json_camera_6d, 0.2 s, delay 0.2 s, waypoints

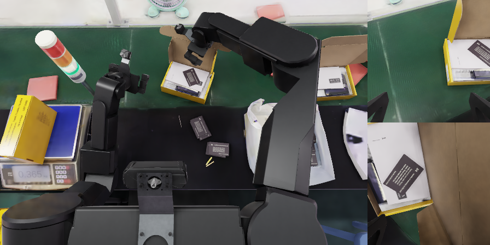R 65 -270 854, 1 18 98, 50 -86 15, 98. L -177 -180 813, 28 -45 85, 93 34 -13, 92. Camera 892, -1 -34 -94
{"right": {"position": [0.065, -0.270, 0.854], "rotation": [-0.868, -0.487, 0.093, 0.496, -0.855, 0.149], "gripper": 0.098}, "left": {"position": [-0.177, -0.180, 0.813], "rotation": [0.229, -0.824, -0.518, 0.931, 0.341, -0.131], "gripper": 0.092}}

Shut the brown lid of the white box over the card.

{"right": {"position": [0.055, -0.242, 0.844], "rotation": [-0.864, -0.494, 0.092, 0.503, -0.855, 0.128], "gripper": 0.099}, "left": {"position": [-0.177, -0.180, 0.813], "rotation": [0.230, -0.821, -0.522, 0.929, 0.346, -0.135], "gripper": 0.092}}
